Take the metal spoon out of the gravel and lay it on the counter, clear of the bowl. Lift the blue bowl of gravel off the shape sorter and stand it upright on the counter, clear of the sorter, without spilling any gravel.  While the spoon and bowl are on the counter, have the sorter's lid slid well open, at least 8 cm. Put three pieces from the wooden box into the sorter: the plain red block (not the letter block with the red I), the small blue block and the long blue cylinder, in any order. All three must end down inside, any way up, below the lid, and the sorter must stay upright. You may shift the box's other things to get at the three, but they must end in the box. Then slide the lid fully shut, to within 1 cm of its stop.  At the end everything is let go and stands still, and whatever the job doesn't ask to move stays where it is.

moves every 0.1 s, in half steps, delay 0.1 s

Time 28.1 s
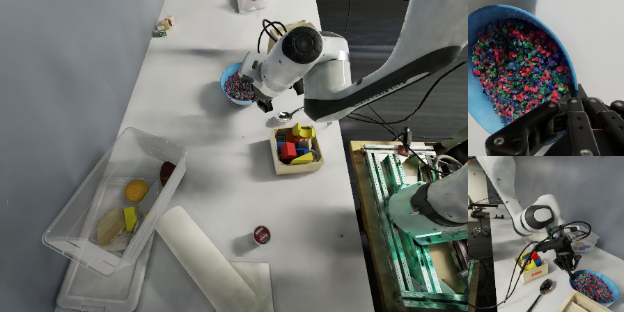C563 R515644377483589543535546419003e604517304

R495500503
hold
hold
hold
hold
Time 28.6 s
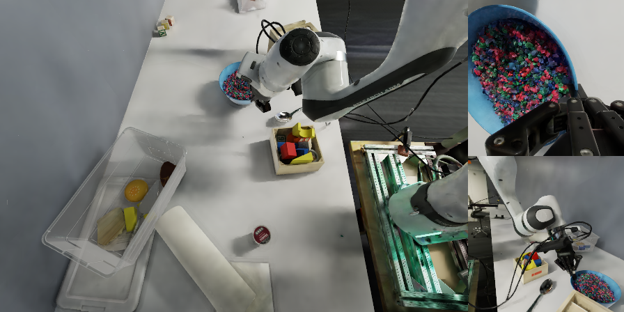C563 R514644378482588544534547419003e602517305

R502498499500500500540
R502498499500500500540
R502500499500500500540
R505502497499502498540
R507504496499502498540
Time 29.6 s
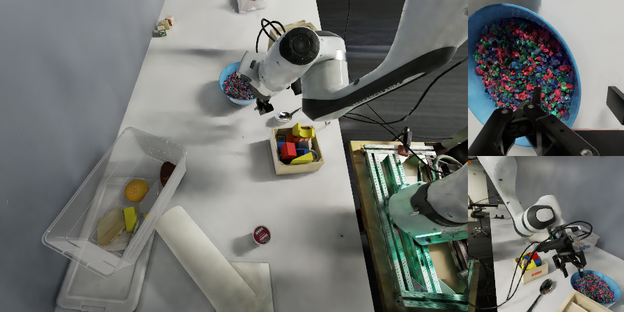C563 R514644378482588544534547419070e602517305

R503502498
hold
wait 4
R506468485498502501500
R512438473
R522418478497514502500
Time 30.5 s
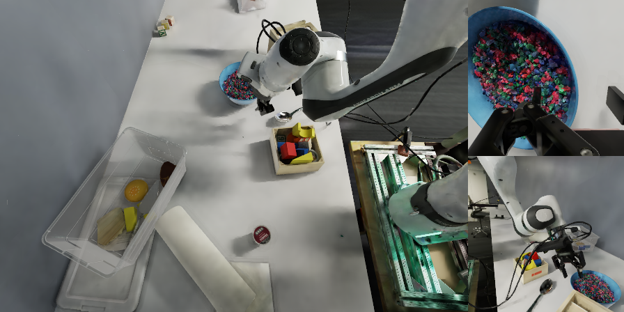C563 R515643378483588544534547418070e603517304

R531408485493522504500
R536416503489532504500
R538428518487538505500
R537440530487542505500
R532446541487546505500
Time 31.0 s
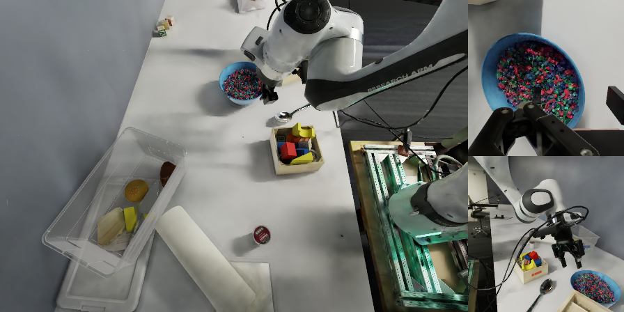C563 R520630378489590542517544412070e613513301

R530450554488550507500
R530454561488552507500
R529462564489552509500
R530468566489554509500
R529476568489554509500
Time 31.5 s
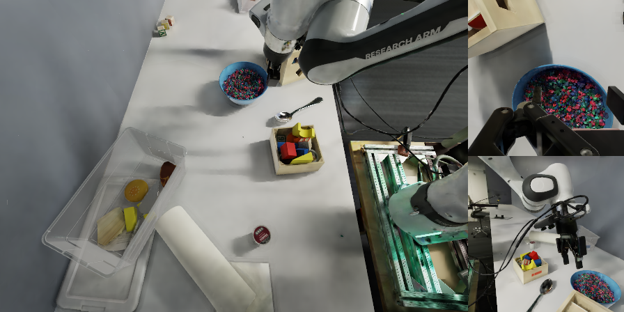C563 R527622386499593537488536408070e616512301

R530482573488554507500
R527490577488554507500
R526494579488556507500
R526496582490556506500
R524498583490556506500
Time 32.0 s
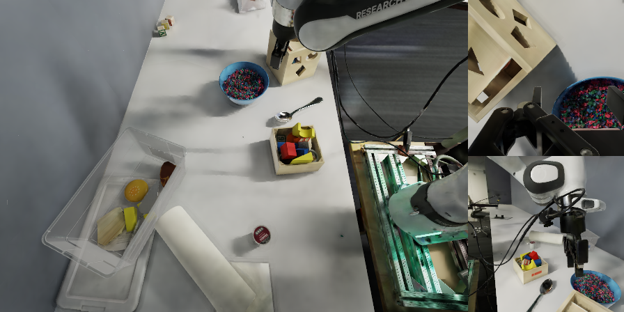C563 R535618397505596528457527414070e614513304

R524496583490556506500
R524496583490554506500
R525496585489554504500
R525496585489554504500
R524496583489554504500
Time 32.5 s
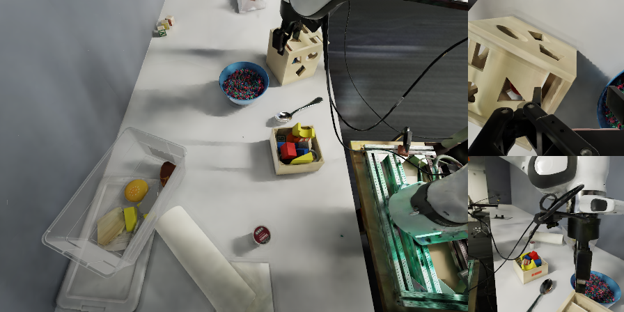C563 R543617409509598517430519431070e609516309

R519498579491550505500
R513500568493540504500
R510500559493534504500
R505502550495530503500
R504500544495526503500
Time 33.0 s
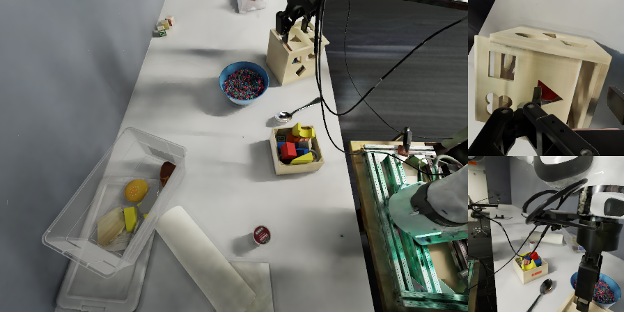C563 R548616419510599508414513451070e604520315

R503502542497522502500
R501502534498516501500
R499508531498512501500
R497514527498512501500
R499518526498512501500
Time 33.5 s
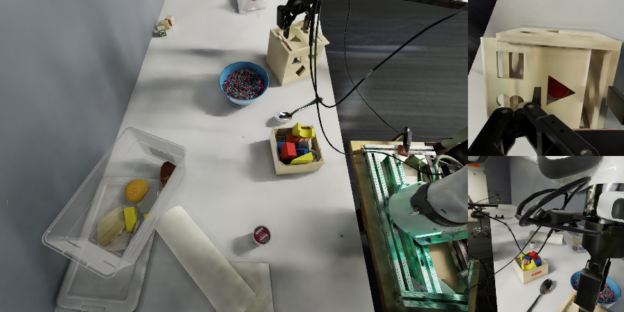C563 R549616422510599505410511459070e602522318

R499518526498512501500
R499514523500510500500
R498508522500506500500
R497504520
R495502519
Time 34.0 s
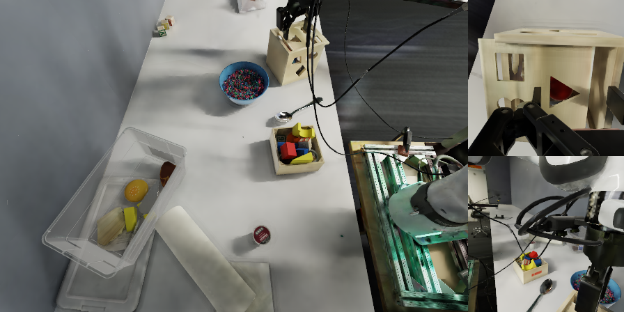C563 R550618423510599504408511462070e601523319

R496502518
R496502518
R497504515
R497504511
R497502506
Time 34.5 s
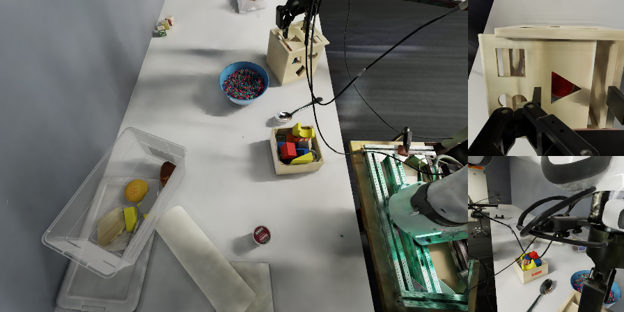C563 R550618425510599504408511463070e600524320

hold
hold
hold
R500498496
R500500496
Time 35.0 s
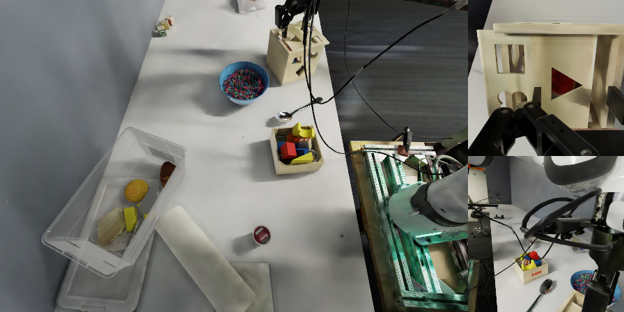C563 R549618426510599504408511463070e599525321

R502500495
R503500496
R503500496
R503500496
R503500496
R504508500500502500500
R508516502
R506526503
R505532504
R500528504
R497528506
R493526508
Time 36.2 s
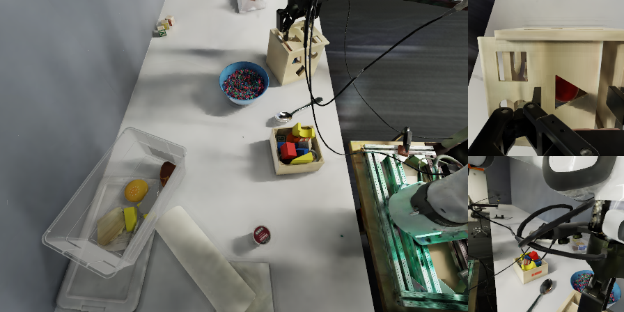C563 R551621425511599502407511464070e599525321

R494524510
R494526510
R495528512
R494528510
R493524508
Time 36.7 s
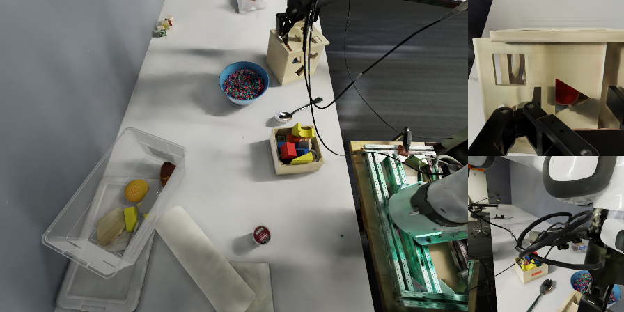C563 R551624425511599502407511464070e599525322

R492518509
R492514509
R492510509
R492510509
R492510507
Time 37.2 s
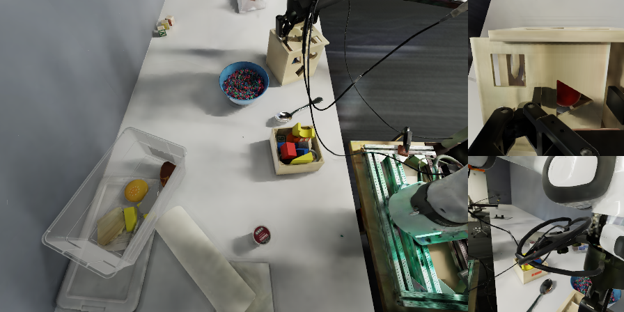C563 R551625426511599503407511465070e598526322

R493508504
R496504500
R496504500
R497504499
R497504499
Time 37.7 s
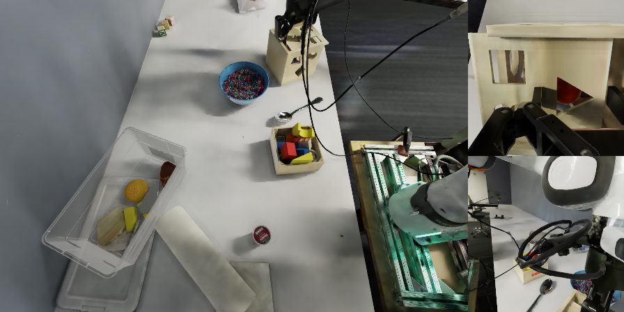C563 R550626427510599504407511464070e598526322

R499504498
R499504498
R499504498
R499504498
R499504498
R499504498
R499504498
R509500504502500495500
R520494507503500489500
R541494516506500483500
R564492524508500477500
R584492531508502477500
R592490533508504482500
R587488532506504485500
R580488528505502488500
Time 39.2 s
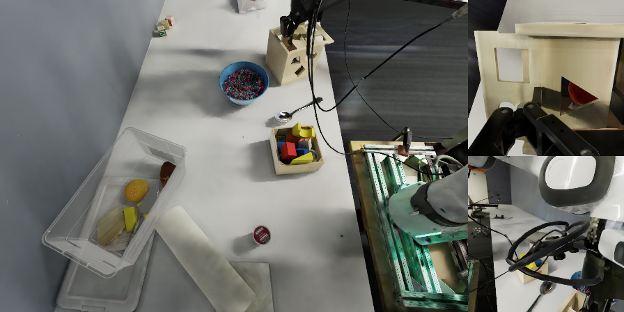C563 R557627430517598507408518464070e598526323

R571488524504500491500
R565488521502498492500
R558486518502498492500
R548486512503496494500
R545486511503496494500
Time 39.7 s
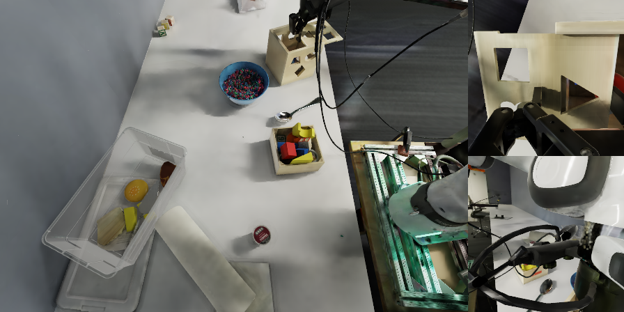C563 R565627433518598507408520467070e600526324

R544486509503496494500
R547486510503496494500
R550486511502496495500
R547486510502496495500
R541486507502496495500
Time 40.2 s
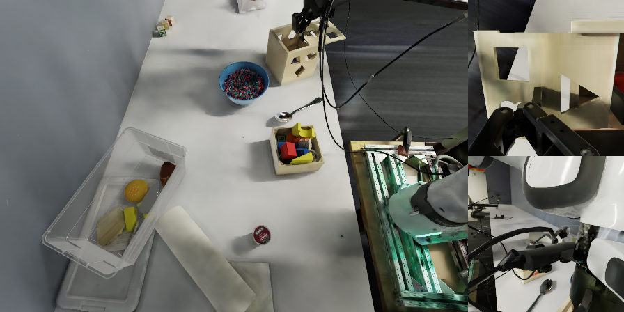C563 R568627434518598507408520467070e601526324

R535486505502496495500
R530486504502496495500
R529486502502496495500
R527486503502496495500
R526486501502498495500
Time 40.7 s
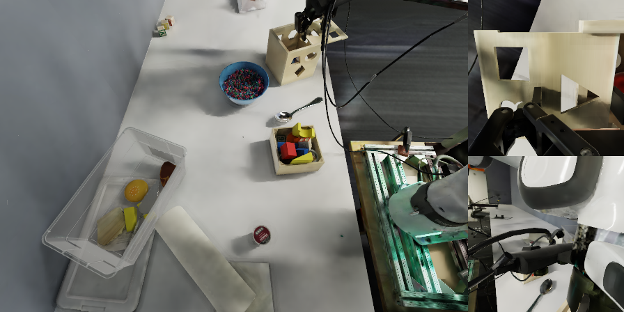C563 R570627435519598507408520466070e601525324

R518486499
R510486497
R503488496
R498490497
R498492497
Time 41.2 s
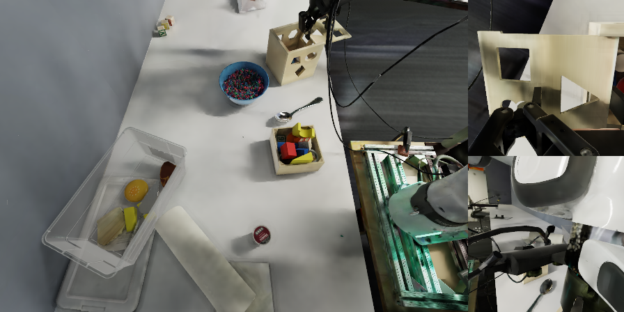C563 R573626436521598508409522466070e602525324

R498496497
hold
R500502496
R501504497
hold
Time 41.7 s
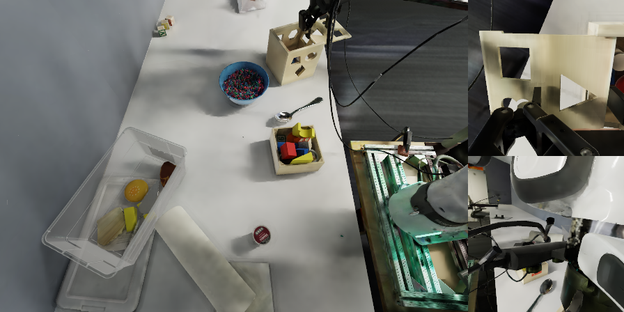C563 R573625435521597509409522465070e602524323

hold
hold
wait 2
R489470497
R479442491500498500500
R470432467500490500500
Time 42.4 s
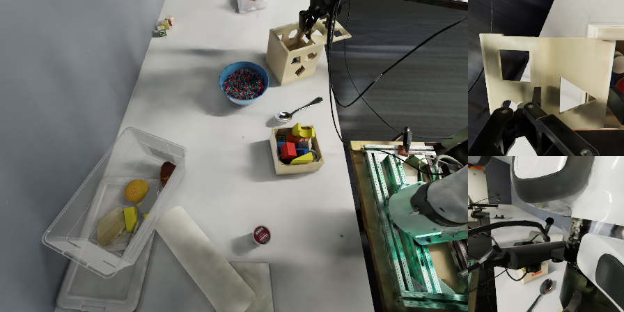C563 R572624434521597508409522465070e602524323

R463434443500484500500
R472454447501486502500
R475474431501480502500
R480486419501478502500
R478492407499472503500
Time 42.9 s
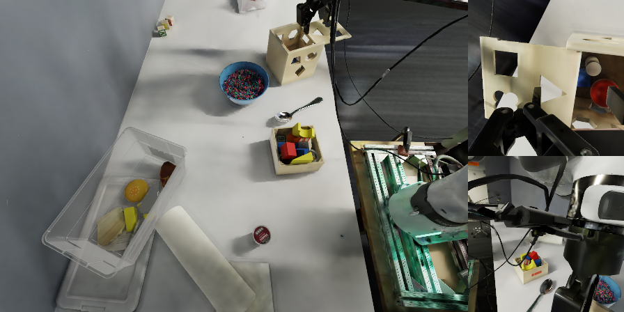C563 R567615427521597509413523457070e606520317

R475494420500476504500
R473492419501474506500
R472492417501470506500
R470492409502468508500
R474492425502472508500
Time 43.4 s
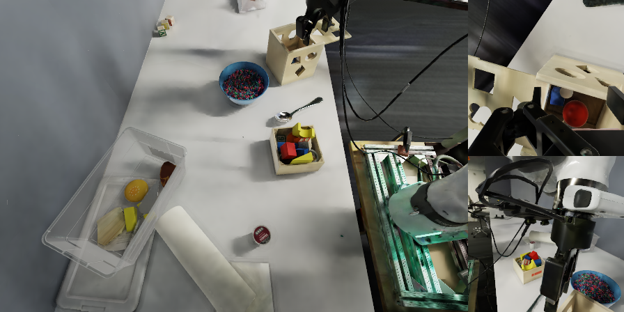C563 R563614412521597511420523445070e613515309

R474492421502470508500
R473492419504470507500
R471494411504466507500
R472494426504472507500
R473494423502470508500
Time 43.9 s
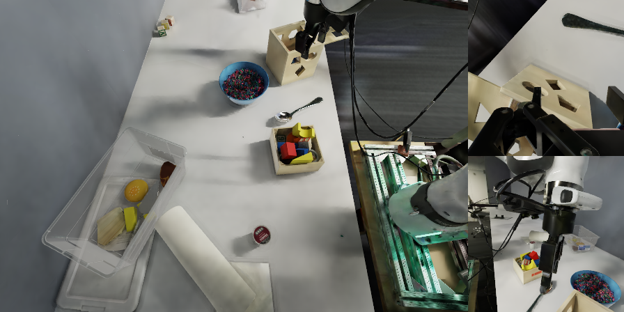C563 R558614397519597513430523432070e622511303

R472494422501470506500
R470496414501466506500
R472496431502472508500
R472494426502470508500
R471494424504470507500
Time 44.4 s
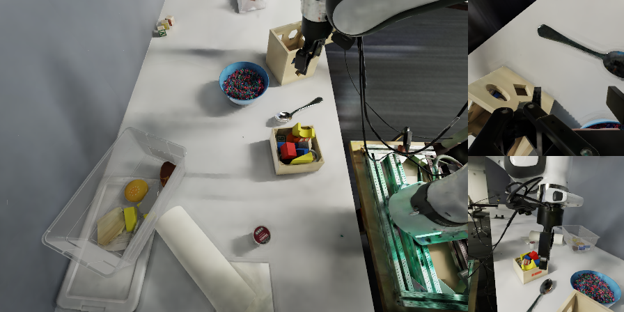C563 R554614382516598515441521422070e629510298

R469494416504466507500
R472494431504472507500
R472494426501472506500
R472494426501470506500
R467494417501466506500
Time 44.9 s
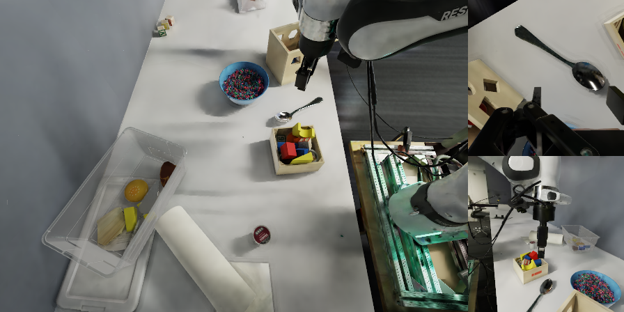C563 R549614367513598517454521413070e635509294

R472494433502472508500
R470496430502472508500
R470498427502470508500
R467502417501466506500
R471502432501472506500
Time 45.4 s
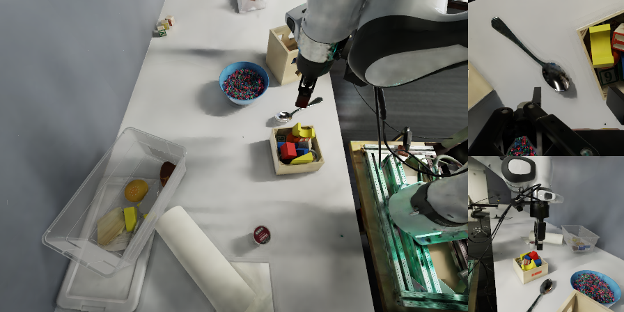C563 R545614353509598518469520407070e640509292

R470504430501472506500
R469508428501470506500
R466510418499468507500
R468508431499472507500
R468510431499474507500
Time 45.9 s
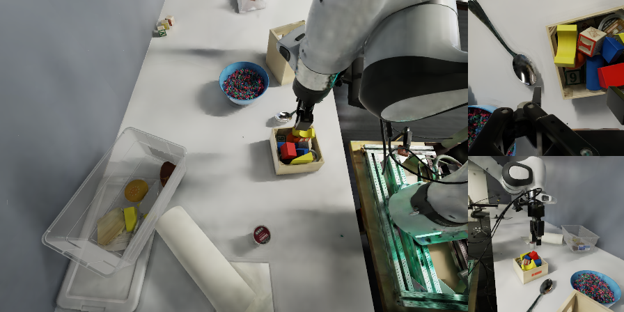C563 R540617338506598519486520403070e643509290

R470512434498474508500
R470512434498474508500
R473512440498478508500
R477506455497484506500
R481510470497488506500
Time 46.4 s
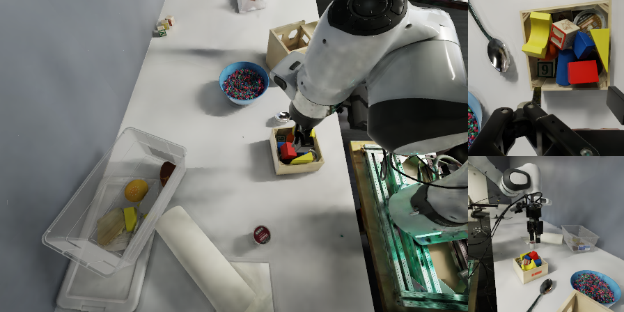C563 R537620327503598521499521402070e643509290

R483514482497490506500
R483520486497492506500
R482520489497494506500
R481520487497494506500
R480520488497494506500
